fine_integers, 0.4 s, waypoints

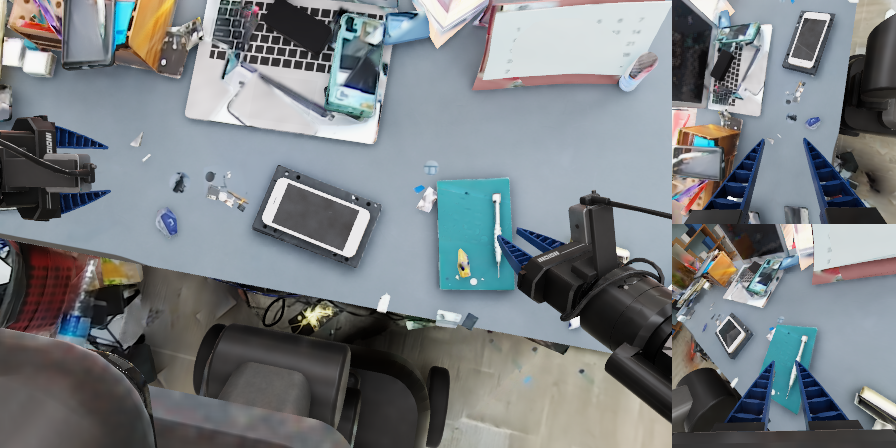R 276 -298 93, 43 61 -66, 48 -78 -41, 29. L 268 259 185, 27 -38 -89, -96 -16 -22, 54. Camera 183 -169 863, 9 15 -98, 17 -98 -13
27552,-29774,9306,-23955,-4614,-7899,2885,26843,25924,18484,21982,-19663,7069,5411

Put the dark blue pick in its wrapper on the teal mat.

25660,-40179,8908,-23897,1720,-10266,2964,23257,23981,11211,17656,-24565,3342,5360
